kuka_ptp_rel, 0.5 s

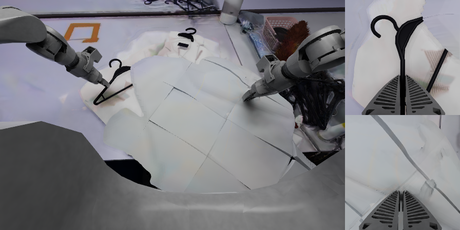R joints 63 -80 -160 -123 116 -38 -34, 289 -317 123, 28 5 -96, 21 -98 1, 7. L joints -6 77 95 -102 -80 53 3, 405 386 91, 35 -6 -94, -43 -90 -10, 11. Base. Head 0 59. Camera -111 26 653, 51 1 -86, 0 -100 -1

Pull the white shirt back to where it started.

R: PTP_REL {A1 0.66, A2 -0.87, A3 -0.01, A4 -0.42, A5 -0.09, A6 -0.59, A7 -0.50}
R: GRIP(7.3)
L: PTP_REL {A1 0.15, A2 0.53, A3 -0.02, A4 0.28, A5 -0.13, A6 -0.15, A7 0.01}
L: GRIP(0.0)
